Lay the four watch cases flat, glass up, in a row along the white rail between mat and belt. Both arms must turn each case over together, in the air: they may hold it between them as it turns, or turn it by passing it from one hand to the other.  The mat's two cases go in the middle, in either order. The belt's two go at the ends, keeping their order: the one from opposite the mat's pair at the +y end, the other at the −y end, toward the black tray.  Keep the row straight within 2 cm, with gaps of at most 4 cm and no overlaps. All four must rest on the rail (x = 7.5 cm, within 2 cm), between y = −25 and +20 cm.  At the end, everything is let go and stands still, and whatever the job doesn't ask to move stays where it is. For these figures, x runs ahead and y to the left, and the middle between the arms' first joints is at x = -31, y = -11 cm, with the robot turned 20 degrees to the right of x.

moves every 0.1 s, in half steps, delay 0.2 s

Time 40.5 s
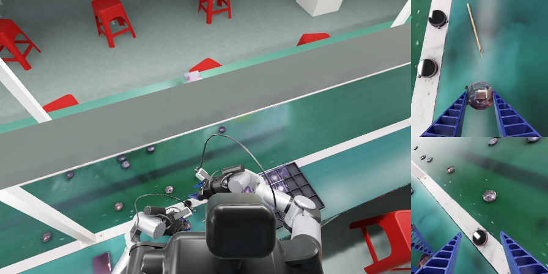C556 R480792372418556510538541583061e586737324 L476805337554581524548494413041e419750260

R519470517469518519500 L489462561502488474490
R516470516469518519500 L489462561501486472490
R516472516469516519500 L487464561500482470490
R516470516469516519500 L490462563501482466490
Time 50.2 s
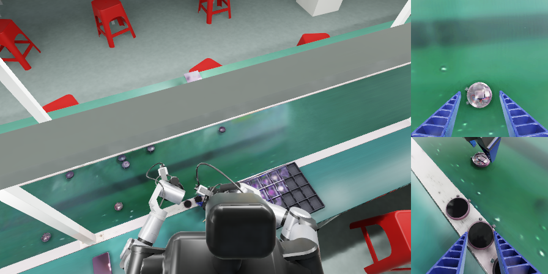C556 R487819369432570522531500595041e583746316 L447818385484586547595500533061e436757293

R499494498502500499515 L499512498498496501500
R499488498 L499512496498494501500
R504488501 L499510498
R508488504 L501512496500496500500e489496504
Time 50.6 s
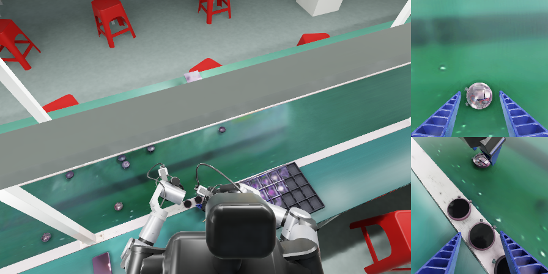C556 R486818368431569522530500595061e583746316 L447820385482587547594500535061e437757293

R506490504 L501508497e487494505
R506490504 L497506499
R506490504 L497508499500498500500
R504490505 L497508497
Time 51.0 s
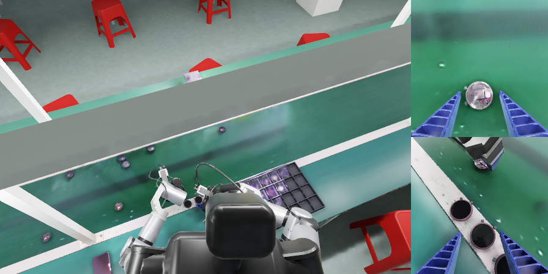C556 R487816368431569522531500595061e584745316 L447822385481586547593500537061e436757294

R504494505 L499504498
R504498505
R506498504
R506498504
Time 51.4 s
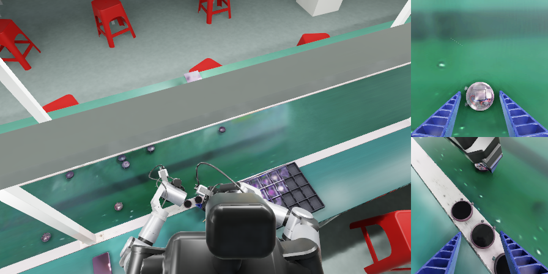C556 R487816368431569522531500595061e585745316 L447822384481587546593500538061e436757294

R503498503
hold
hold
R504484505498500501500 L499500498500500500469
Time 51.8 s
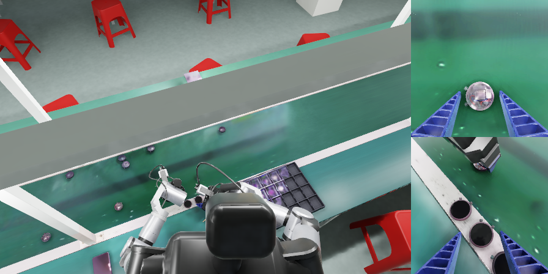C556 R487815369432570522531500595061e585745317 L447822384481587546593500538061e436757294

R509468508497502503500 L499500498500500500469
R511456513494504506500 L500500500500500500480
R510454509488506508500 L500500500500500500489
R511452513487508511500 L500500500500500500489
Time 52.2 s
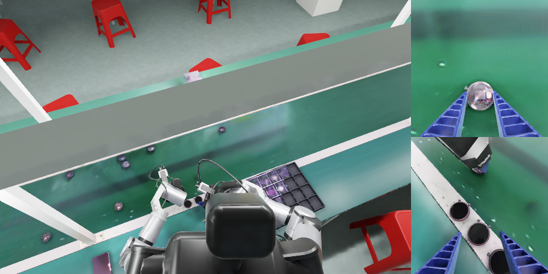C556 R489810370431569521532504595061e587743318 L447823384481587546593500538041e436757293

R511452513483508512500 L500500500500500500489
R513454513478512516500 L500482500499500498490e483492506
R513452514474514517500 L503464501501500497490e479492505
R517458513472516518500 L508444510506508487490
